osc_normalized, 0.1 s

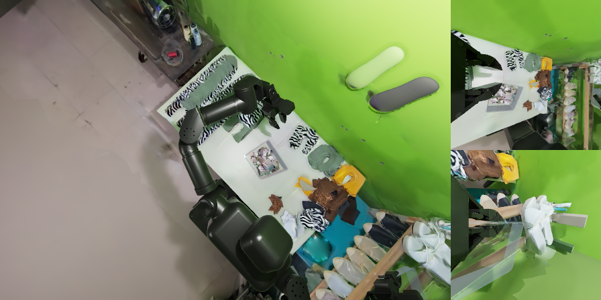R 350 -544 364, 71 -35 -61, -30 -93 19, 3. L 480 262 304, 2 -64 -77, -100 -4 1, 33. Camera 134 285 1318, 6 7 -100, 72 -69 0

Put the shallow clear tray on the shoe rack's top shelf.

[0.001, -0.003, -0.015, 0.000, 0.000, 0.000, 1.00, 0.000, 0.000, 0.000, 0.000, 0.000, 0.000, 0.28]
